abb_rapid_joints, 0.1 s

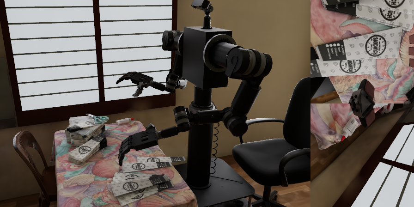R joints 95 -78 -132 -109 -90 86 63, 353 -473 239, 93 1 -38, 1 -100 0, 117, tips -37 84 167, 68 210 227, 65 238 202, 65 257 170. L joints 78 104 91 78 152 27 30, 474 168 88, 8 -95 -31, -69 -28 67, 117, tips -33 -92 163, 54 -217 211, 49 -244 186, 46 -261 153. Camera 947 1677 957, -32 -88 -34, -94 34 0
T_ROB_R: MoveAbsJ [95.1,-78.3,-132.5,-108.6,-90.4,86.3,62.8], vmax, fine, tool0;
T_ROB_R: g_MoveTo 117.0;
T_ROB_R: Set_thumb [-37.1,84.4,167.4];
T_ROB_R: Set_index [67.9,210.1,226.7];
T_ROB_R: Set_middle [65.2,238.2,202.2];
T_ROB_R: Set_ring [65.2,257.5,169.9];
T_ROB_L: MoveAbsJ [77.6,103.9,90.7,77.9,151.8,26.5,29.5], vmax, fine, tool0;
T_ROB_L: g_MoveTo 117.3;
T_ROB_L: Set_thumb [-33.0,-92.2,162.9];
T_ROB_L: Set_index [54.2,-217.3,211.2];
T_ROB_L: Set_middle [49.1,-243.8,185.9];
T_ROB_L: Set_ring [46.2,-260.7,152.9];

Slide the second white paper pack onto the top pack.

T_ROB_R: Set_thumb [-37.3,84.5,166.9];
T_ROB_R: Set_index [67.8,210.1,226.7];
T_ROB_R: Set_middle [64.9,238.1,202.2];
T_ROB_R: Set_ring [64.8,257.4,169.9];
T_ROB_L: MoveAbsJ [76.5,103.6,90.6,76.1,151.1,25.1,29.9], vmax, fine, tool0;
T_ROB_L: g_MoveTo 117.2;
T_ROB_L: Set_thumb [-32.8,-92.2,163.1];
T_ROB_L: Set_index [53.9,-217.2,211.2];
T_ROB_L: Set_middle [48.9,-243.7,185.8];
T_ROB_L: Set_ring [46.4,-260.8,152.9];
